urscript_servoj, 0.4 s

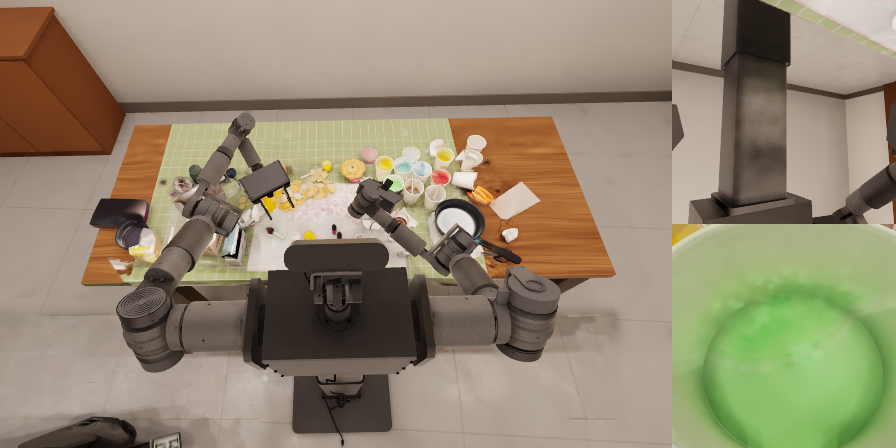R joints 145 -95 -141 -69 -19 100 75, 606 -217 106, 66 -51 -55, -61 -79 0, 71. L joints -149 -94 122 -36 -76 121 -70, 458 192 200, -71 -44 -55, 54 -84 -1, 79. Camera -170 -6 1255, 48 1 -88, -2 -100 -2
servoj([2.5266, -1.6574, -2.4598, -1.2070, -0.3268, 1.7473, 1.3059]) # right
rq_move(28) # right
servoj([-2.6023, -1.6355, 2.1285, -0.6298, -1.3328, 2.1058, -1.2148]) # left
rq_move(2) # left

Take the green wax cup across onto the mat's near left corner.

servoj([2.5303, -1.6599, -2.4631, -1.2067, -0.3326, 1.7520, 1.3059]) # right
servoj([-2.6112, -1.6412, 2.1381, -0.6009, -1.3358, 2.1029, -1.1991]) # left
rq_move(0) # left
